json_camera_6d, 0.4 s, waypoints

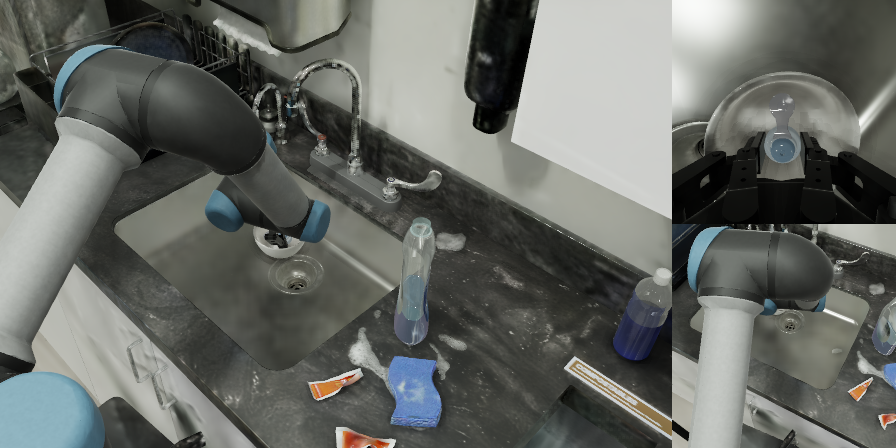R -115 25 1508, 13 60 79, 14 -80 59, 31. Camera 903, 0 -75 -66
{"arm": {"position": [-0.115, 0.025, 1.508], "rotation": [-0.981, -0.035, 0.193, 0.144, -0.797, 0.586], "gripper": 0.031}}

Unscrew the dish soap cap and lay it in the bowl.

{"arm": {"position": [-0.113, 0.024, 1.508], "rotation": [-0.980, -0.038, 0.195, 0.147, -0.801, 0.580], "gripper": 0.046}}
